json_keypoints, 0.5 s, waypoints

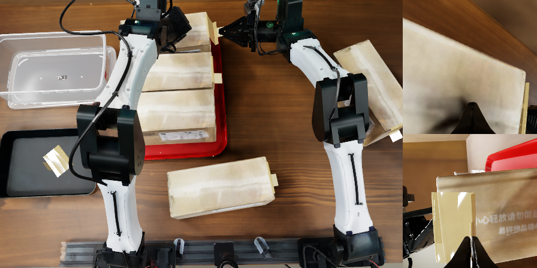R 581 4 118, 15 97 -17, -7 -16 -98, 3. L 574 119 154, 57 -31 -76, 28 -79 54, 0. Camera 34 67 920, 30 1 -95, -4 -100 -2
{"right": {"points": [562.8, -112.7, 138.5, 581.5, 6.0, 129.5, 579.9, 2.3, 106.6]}, "left": {"points": [504.7, 156.2, 245.1, 576.3, 110.6, 159.7, 570.7, 126.5, 148.9]}}

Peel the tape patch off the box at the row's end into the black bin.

{"right": {"points": [564.5, -130.8, 188.3, 582.1, -11.9, 181.0, 581.7, -14.7, 161.2]}, "left": {"points": [506.1, 155.9, 239.6, 575.7, 110.6, 152.3, 569.8, 126.5, 141.7]}}
